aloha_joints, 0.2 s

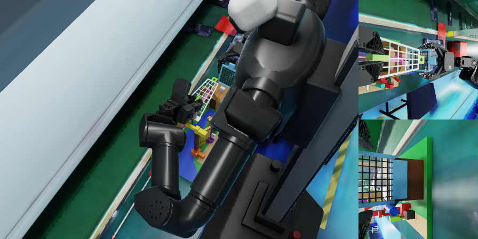R joints -7 -84 67 -95 149 41 -30, 205 -243 110, 11 86 -50, -99 12 0, 92. L joints -18 65 -48 -136 32 23 -38, 236 -2 229, -10 -86 -50, -99 12 0, 9. Camera -68 731 1265, 26 -50 -83, -89 -46 0
[-0.315, 1.139, -0.831, -2.382, 0.551, 0.397, -0.670, 0.10, -0.119, -1.468, 1.167, -1.658, 2.593, 0.715, -0.527, 1.00]

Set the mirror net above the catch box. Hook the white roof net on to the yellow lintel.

[-0.315, 1.139, -0.831, -2.382, 0.551, 0.397, -0.670, 0.00, -0.117, -1.484, 1.168, -1.654, 2.581, 0.734, -0.533, 1.00]
